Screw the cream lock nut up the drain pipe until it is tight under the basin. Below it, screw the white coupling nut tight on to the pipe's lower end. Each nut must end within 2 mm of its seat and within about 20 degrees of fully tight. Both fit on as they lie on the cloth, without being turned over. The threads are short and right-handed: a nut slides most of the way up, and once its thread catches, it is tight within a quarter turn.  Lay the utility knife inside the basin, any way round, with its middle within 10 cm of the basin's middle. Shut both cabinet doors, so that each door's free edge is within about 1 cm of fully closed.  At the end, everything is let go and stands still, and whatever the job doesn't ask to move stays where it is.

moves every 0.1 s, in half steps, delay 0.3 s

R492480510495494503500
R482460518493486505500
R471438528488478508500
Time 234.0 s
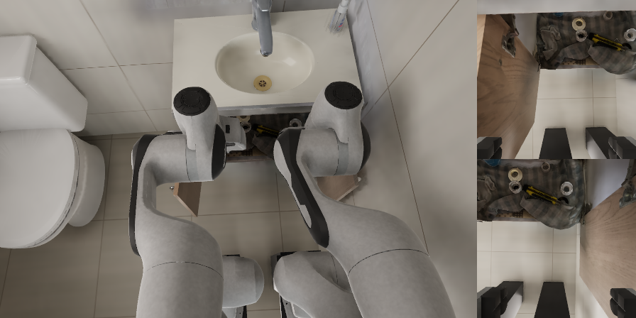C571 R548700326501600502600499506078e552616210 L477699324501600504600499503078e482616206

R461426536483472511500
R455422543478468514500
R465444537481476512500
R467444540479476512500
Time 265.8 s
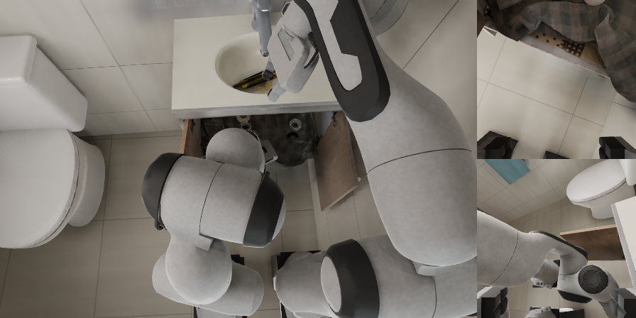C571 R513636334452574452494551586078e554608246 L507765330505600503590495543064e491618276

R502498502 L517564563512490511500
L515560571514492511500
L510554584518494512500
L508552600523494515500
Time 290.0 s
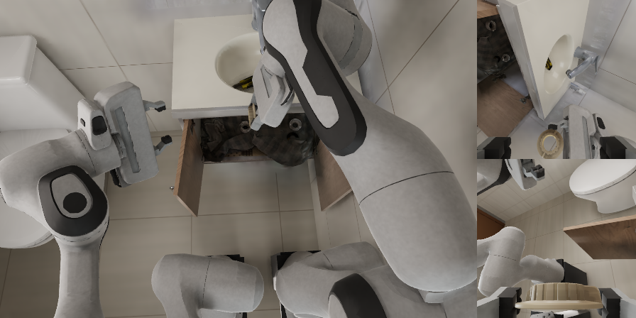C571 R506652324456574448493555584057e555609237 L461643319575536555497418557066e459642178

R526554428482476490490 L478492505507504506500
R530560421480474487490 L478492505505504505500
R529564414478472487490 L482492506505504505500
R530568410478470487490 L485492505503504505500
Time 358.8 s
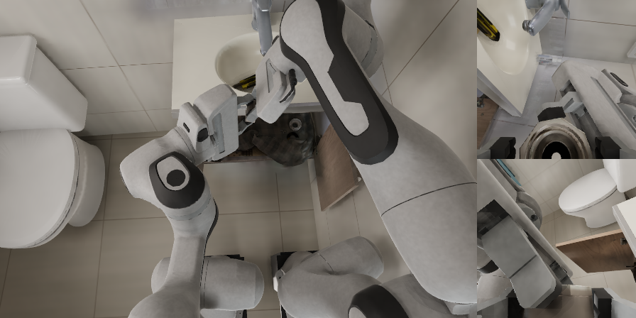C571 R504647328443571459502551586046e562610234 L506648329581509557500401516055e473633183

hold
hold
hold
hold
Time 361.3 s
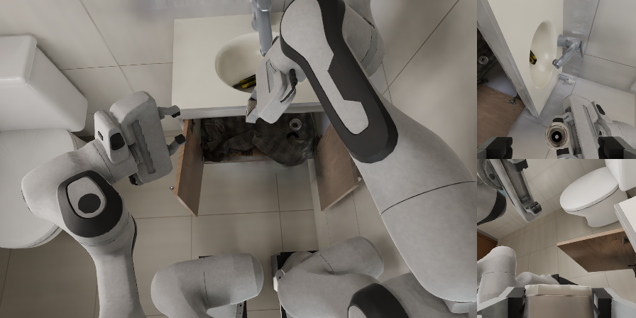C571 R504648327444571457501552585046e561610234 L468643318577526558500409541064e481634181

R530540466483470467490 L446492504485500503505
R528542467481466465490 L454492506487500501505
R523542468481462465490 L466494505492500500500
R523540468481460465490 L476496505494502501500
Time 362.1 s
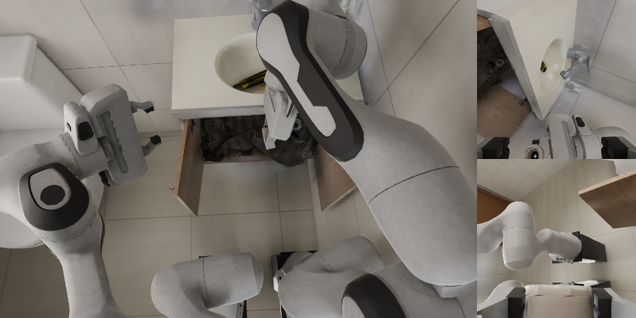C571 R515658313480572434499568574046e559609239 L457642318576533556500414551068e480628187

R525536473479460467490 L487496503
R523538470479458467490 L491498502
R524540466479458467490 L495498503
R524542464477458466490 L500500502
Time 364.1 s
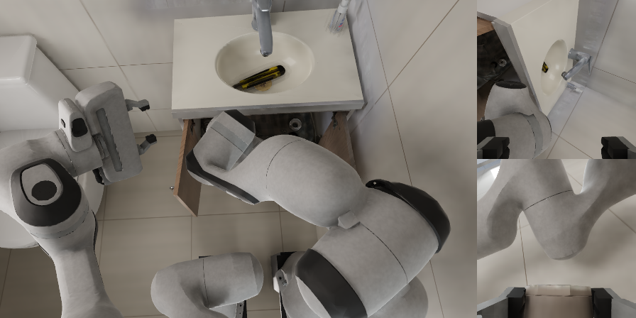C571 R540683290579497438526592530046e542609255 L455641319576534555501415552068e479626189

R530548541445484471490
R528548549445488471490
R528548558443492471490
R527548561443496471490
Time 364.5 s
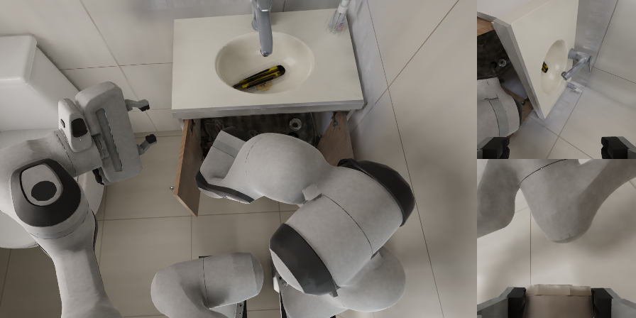C571 R547690294582471451539591511046e533614266 L455641319576534555501415552068e479626189

R524550567443498473490
R516550573445500473490
R505550579444500475490
R498552584444500475490
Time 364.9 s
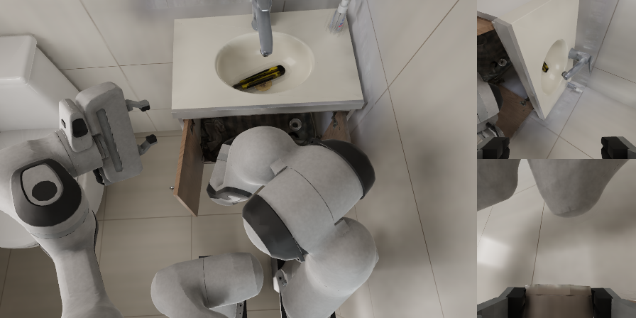C571 R551694300580452463550587493046e525619276 L455641319577534555501415552068e479626189

R487554587444498477490
R480556588444496477490
R470558590443494479490
R461558590443494479490
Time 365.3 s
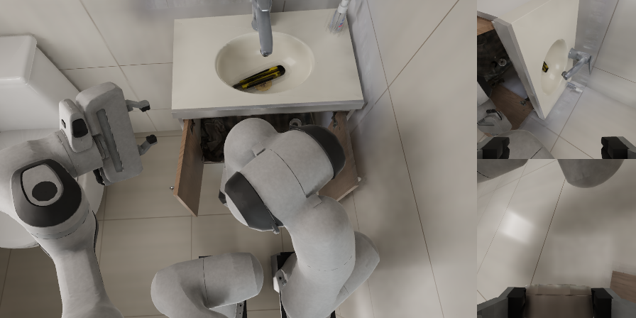C571 R553700312572433482561574471046e517630288 L455641319577534555501415552068e479626189

R469548565458498486490e484558546
R463546563462498487490e489550539
R460544567459496489490
R464538562465498492490
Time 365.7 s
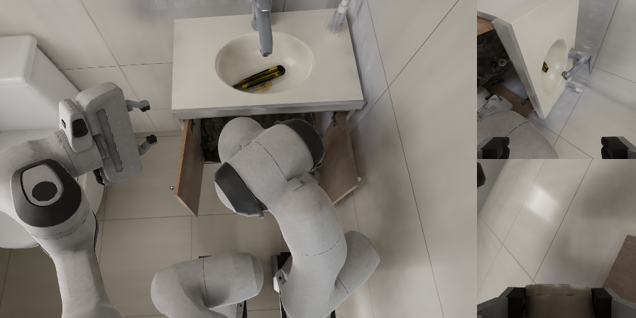C571 R550706325566425504570558458046e512638295 L455641319577534555501415552068e479626189

R457540562463496492490
R450542567459496491490
R453540561463496492490
R451542565461496491490
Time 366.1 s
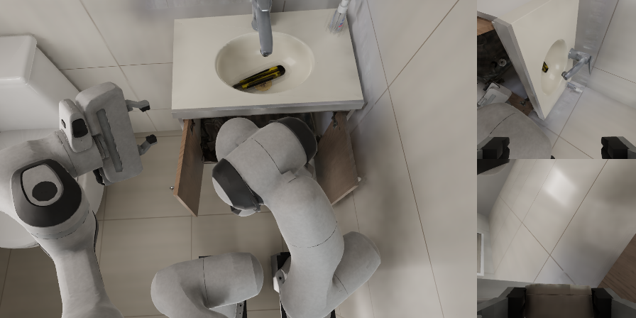C571 R545710334562423518573548452046e511643298 L455641319576534555501415552068e479626189

R448546568459494493490
R453546565460496495490
R450550567458496495490
R445550570456494494490
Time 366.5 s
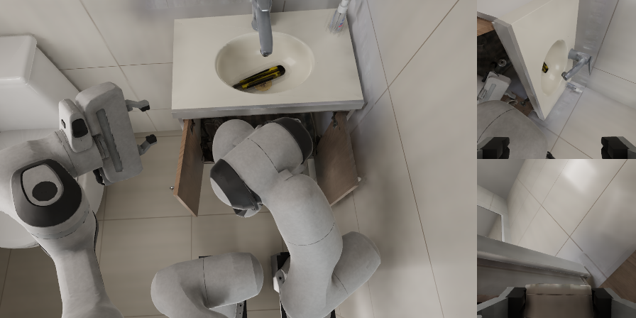C571 R538712342557424531577537449046e510644298 L455641319576534555501415552068e479626189

R449548564458494495490
R444548565458494495490
R442548569456494494490
R444544565458494495490
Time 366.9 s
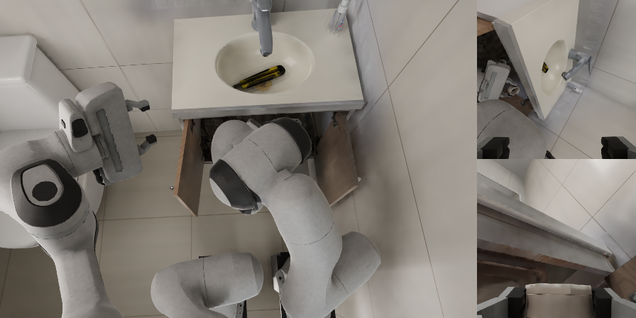C571 R530717354552430548581524447046e509645298 L455641319576534555501415552068e479626189

R445538570460494495490
R446534574461496493490
R450530577461496493490
R464520576468502495490
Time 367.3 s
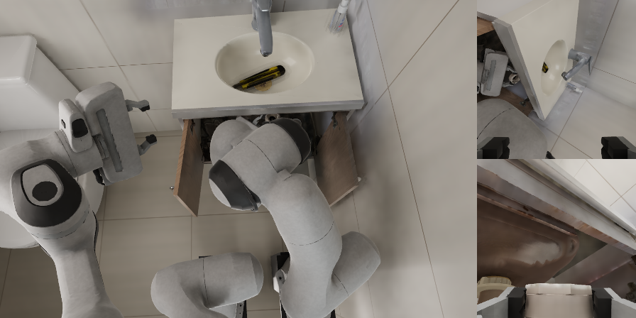C571 R523722364548438562584512447046e509644298 L455641319576534555501415552068e479626189

R478512569478508497490
R488508561484510498490
R492510554486510499490
R496512546488508497490
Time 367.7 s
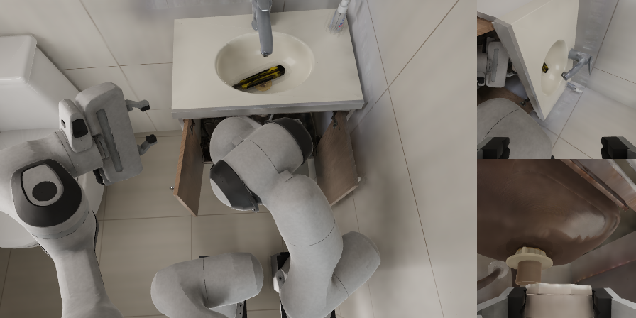C571 R517724373547445570584504447046e510644298 L455641319576534555501415552068e479626189

R497516540488506497490e491512502
R498518534490506498490e489512504
R497518532490506498490
R492518527492504498490
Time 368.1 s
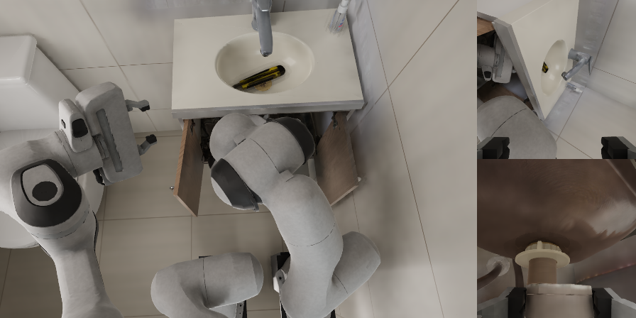C571 R517722380550447569582503442046e510644298 L455641319576534555501415552068e479626189

R490516524492504498490
R490516524492504498490
R492516519492504498490
R493518515492504498490
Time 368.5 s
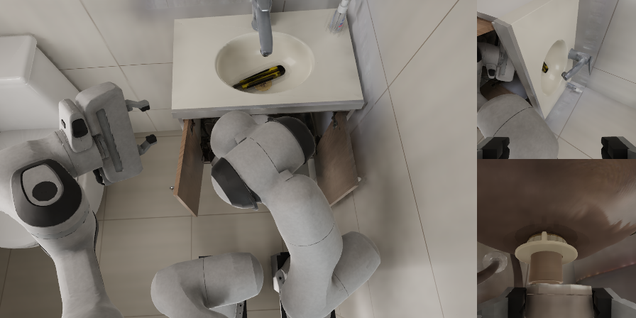C571 R518722383552448568581502441046e510644298 L455641319576534555501415552068e479626189

R493518511494502499490
R494518509494502499490
R494520507492502498490
R494520507492502498490
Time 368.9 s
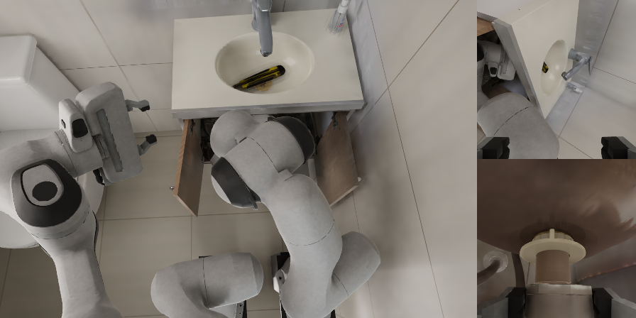C571 R517722385552448567580502440046e510644299 L455641319576534555501415552068e479626189

R495518505494502499490
R495514503
R496508501
R498504500
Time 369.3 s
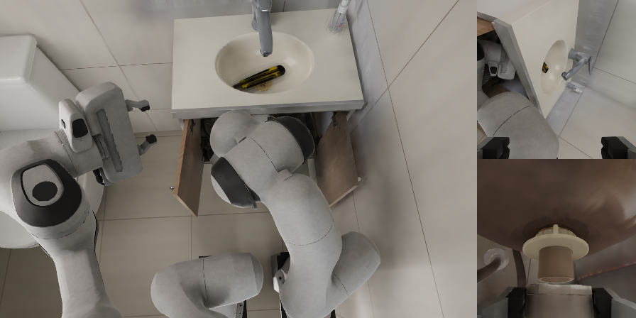C571 R517723386553449568579501439046e510645299 L455641319576534555501415552068e479626189

hold
hold
hold
hold
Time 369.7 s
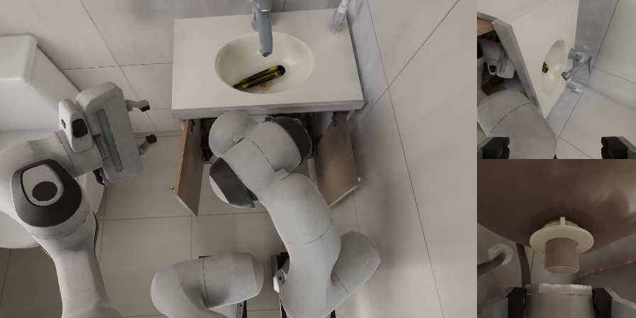C571 R516724386552449569579500439046e509646299 L455641319576534555501415552068e479626189

hold
R499496496493500505490
R497494495488500508490
R495488493483500513490
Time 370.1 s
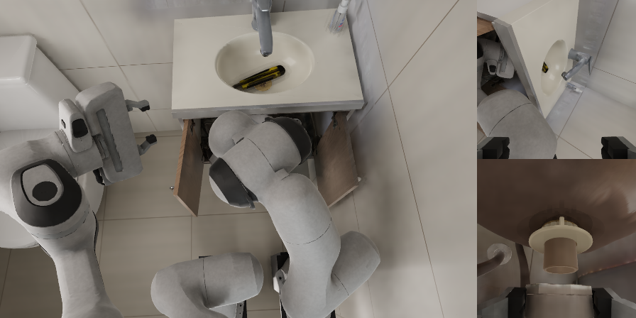C571 R516724386553449568579500439046e509646299 L455641319576534555501415552068e479626189

R494480488480498514490
R496476483478498516490
R497476479476498515490
R501476478481498510490
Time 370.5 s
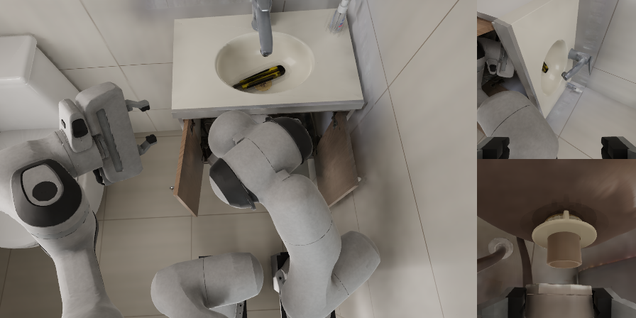C571 R516725387555456571579500439046e510644298 L455641319576534555501415552068e479626189

R504476480488500508490e519456469
R510482484493500505490e513470476
R509488486
R507492485
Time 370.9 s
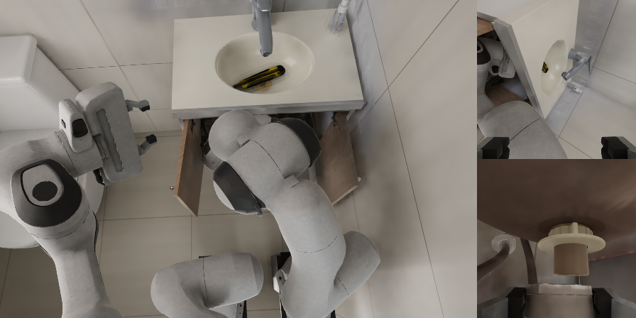C571 R514723386557465574579499439046e512639295 L455641319576534555501415552068e479626189

R507494487
R507492487
R507492489
R504492493
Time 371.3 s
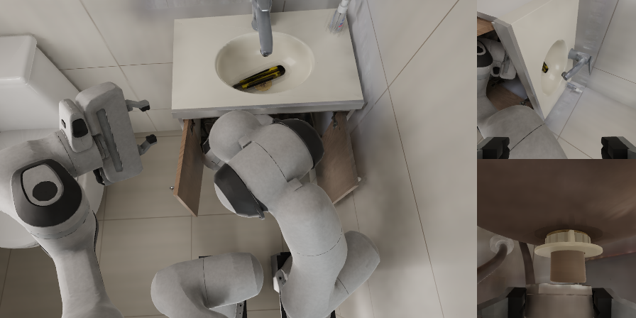C571 R514722386558467575579499439046e513636293 L455641319576534555501415552068e479626189

R501494496
hold
hold
hold
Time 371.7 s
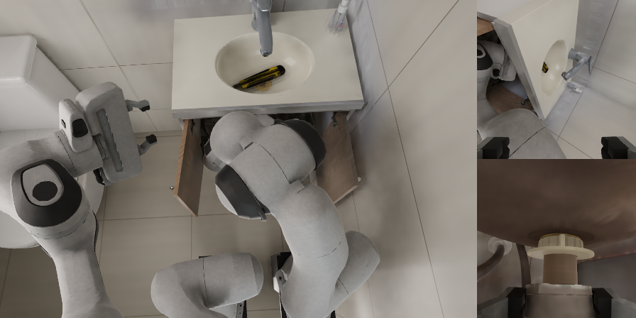C571 R515722384558467575579499439046e513635292 L455641319576534555501415552068e479626189

R497500503
R497500503
R497500503
R497500503
R497500503
R497500503
R497500503
R497500503
R497500503
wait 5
R501500506
R503500507498498500490
R506500508
R508498510
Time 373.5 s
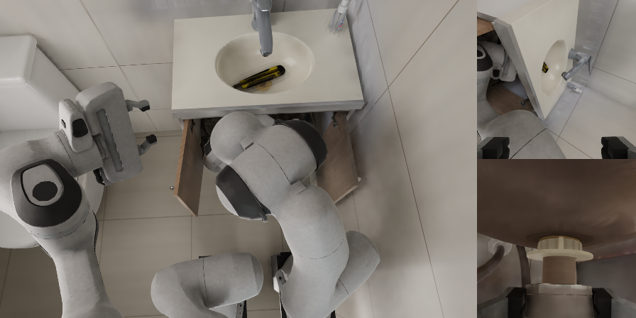C571 R515721384557468575579499439046e514635292 L455641319576534555501415552068e479626189

R510498510
R512498511
R510498510
R508498512
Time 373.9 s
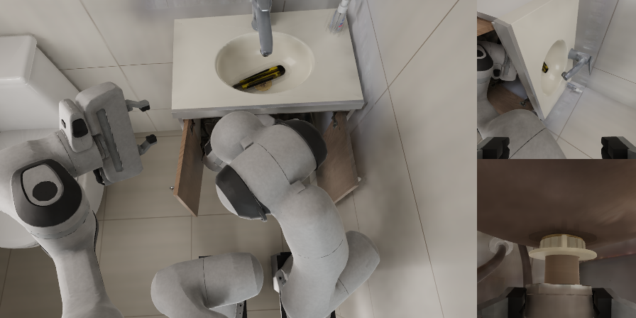C571 R515721385557468576580498440046e514635292 L455641319576534555501415552068e479626189

R506498510e495498495
R504498509500500500490e491500494
R504498509502500498490
R504498509505500497490
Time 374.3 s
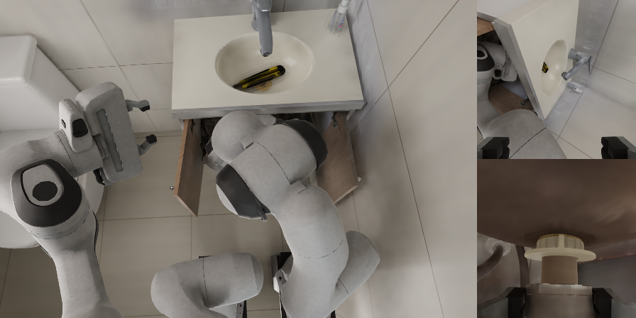C571 R516721385557467575580498439046e514635292 L455641319576534555501415552068e479626189

R502498509509500496490
R502496509512502492490
R502496509512502494490
R502496509509500496490
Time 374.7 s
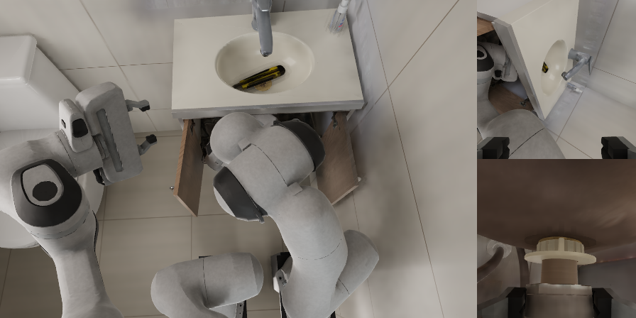C571 R516720385556465575580497440046e512635291 L455641319576534555501415552068e479626189

R502496509508500500490
R503496507506500501490
R503498507
R503498507
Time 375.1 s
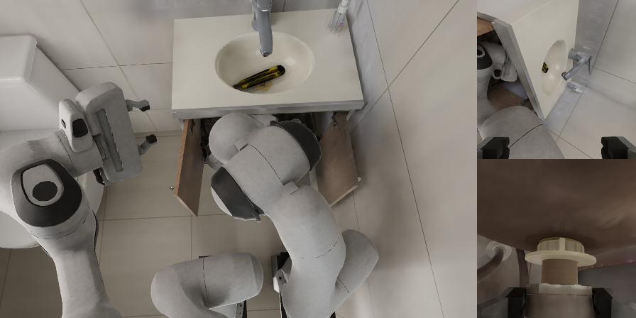C571 R516720386555462574579496439046e511637292 L455641319576534555501415552068e479626189

R503498507
R503498507
R499496506511500498490
R497496503516500493490
R498490502516500491490
R498486502516498493490
R496480501513498497490
R496478501511498498490
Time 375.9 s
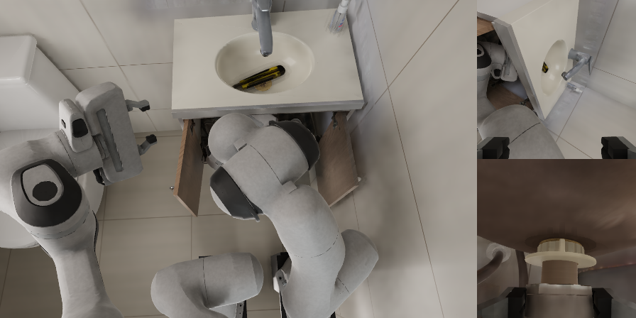C571 R516720386554458573579496439046e510638293 L455641319576534555501415552068e479626189

R496476501509498498490
R494470499509498498490e491492484
R494464499509498498490e492488480
R494462499508498500490
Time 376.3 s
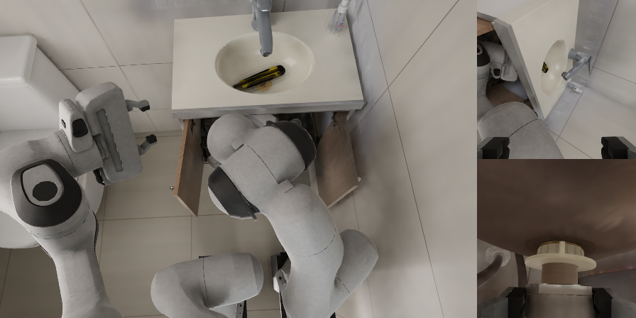C571 R516719386554456572579496439046e509639293 L455641319576534555501415552068e479626189

R492456498508500502490
R493450496508500502490
R500500500500500500490
hold
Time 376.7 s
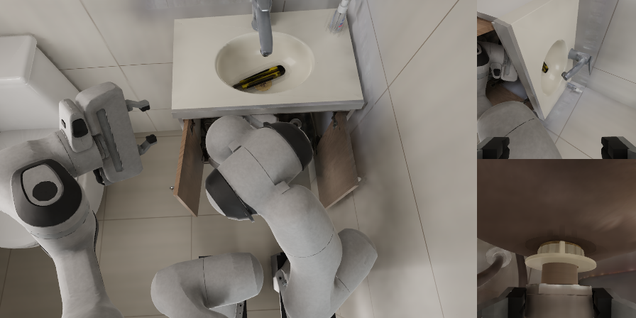C571 R516719386552454572579495439046e508640293 L455641319576534555501415552068e479626189

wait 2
R500498500500488500490
R500496500500474500490
R500496500500462502490
R500496500500456502490
R498502500497456503490
R498510500497460505490
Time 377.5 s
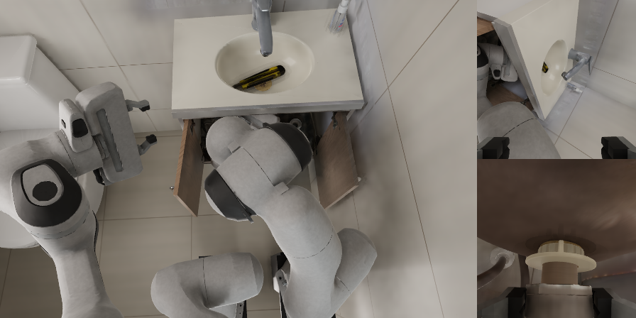C571 R516720386546453575584494446046e508639292 L455641319576534555501415552068e479626189

R498512500494466507490
R498520500494468507490
R498526500493466505490
R498530500493468505490
